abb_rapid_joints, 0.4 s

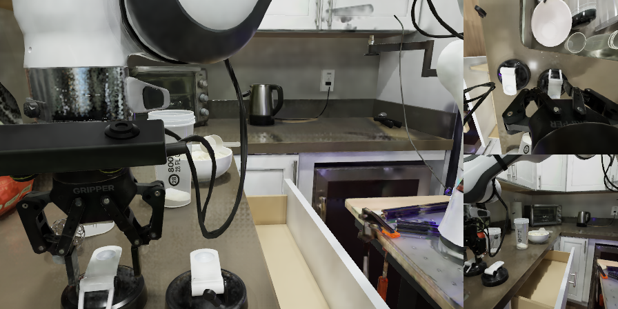R joints 19 34 1 -92 -1 125 103, 645 236 54, -2 -1 -100, 99 15 -2, 62. Camera 525 563 270, -6 -97 -25, -100 6 0
MoveAbsJ [19.3,34.0,1.0,-92.3,-1.0,125.4,103.3], vmax, fine, tool0;
g_MoveTo 62.1;

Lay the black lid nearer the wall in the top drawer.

MoveAbsJ [19.6,35.5,0.8,-91.5,-0.7,127.1,104.7], vmax, fine, tool0;
g_MoveTo 61.9;
